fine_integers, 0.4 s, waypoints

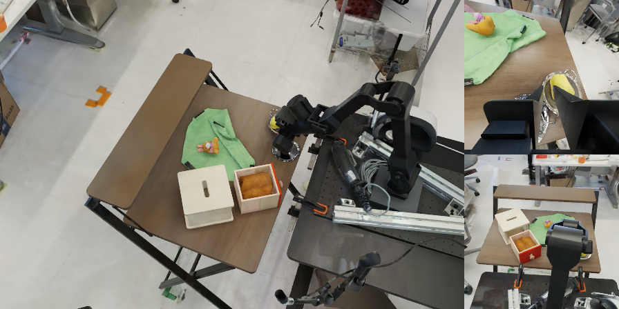R 418 -91 69, 65 -24 -72, -11 -97 22, 16. Camera 214 801 1297, 21 -50 -84, -92 -39 0
41756,-9095,6887,27060,-326,10205,1612

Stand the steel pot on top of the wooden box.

43132,-9728,2313,27046,-436,10166,1640
